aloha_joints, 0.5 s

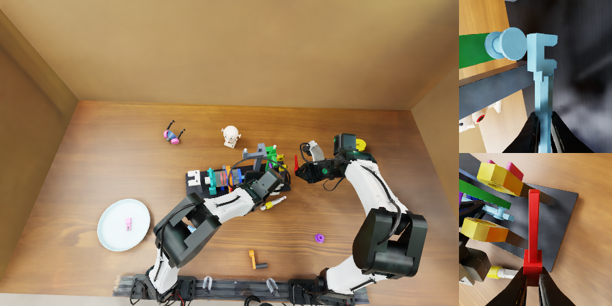R joints -8 101 72 -49 -34 -26, 369 -200 119, 24 55 -80, 43 -80 -42, 11. L joints -46 116 69 -11 -30 54, 376 -39 51, 69 -2 -73, -73 2 -69, 11. Camera 12 40 895, 49 1 -87, 3 -100 0
[-0.805, 2.023, 1.210, -0.189, -0.529, 0.945, 0.12, -0.134, 1.763, 1.263, -0.849, -0.598, -0.457, 0.12]

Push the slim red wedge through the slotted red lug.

[-0.792, 1.968, 1.180, -0.179, -0.533, 0.942, 0.00, -0.134, 1.763, 1.263, -0.849, -0.598, -0.457, 0.00]
